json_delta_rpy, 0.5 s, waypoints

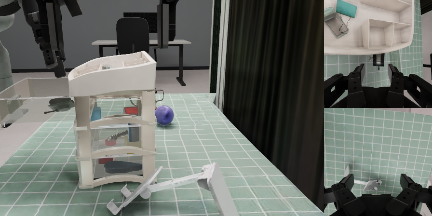R 463 -421 293, 0 0 -100, -99 -10 0, 85. L 306 -83 225, 27 -50 -82, -3 -86 51, 43. Camera 493 -677 308, 6 96 -29, 100 -6 0

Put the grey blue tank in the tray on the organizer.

{"right": {"position": {"x": 0.1, "y": 0.0, "z": 0.0}}, "left": {"position": {"x": 19.7, "y": -39.0, "z": -51.3}, "rotation": {"roll": -1.5, "pitch": -1.0, "yaw": -1.0}}}
